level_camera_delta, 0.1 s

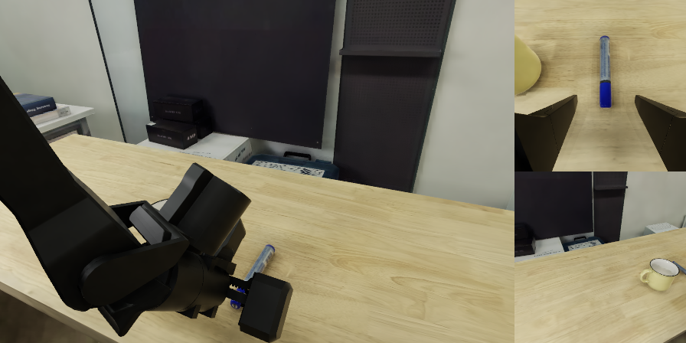R -50 347 305, 27 77 58, 90 1 -44, 70. Camera 387, -2 48 88, 100 5 0

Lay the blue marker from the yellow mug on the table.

R495464490500500500508
